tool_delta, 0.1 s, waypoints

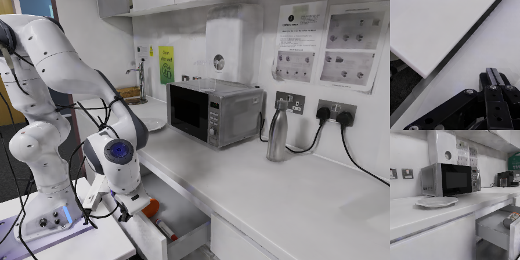R -220 554 682, -12 90 43, 10 -42 90, 0. Camera 483, 0 35 94, 100 0 0

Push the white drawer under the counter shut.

R450525511498489474501
